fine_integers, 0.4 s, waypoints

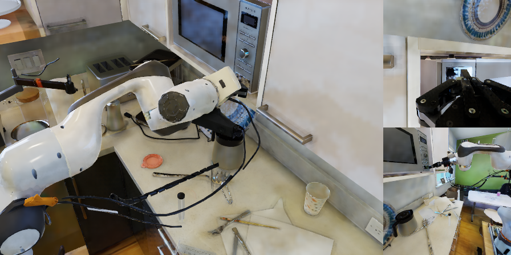R 692 97 561, 84 47 -29, -49 87 0, 0. Camera 176 -581 1032, 37 70 -60, 88 -47 0
69188,9658,56113,-4734,18154,3530,10

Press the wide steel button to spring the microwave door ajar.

70909,10114,56282,-4715,18159,3485,12
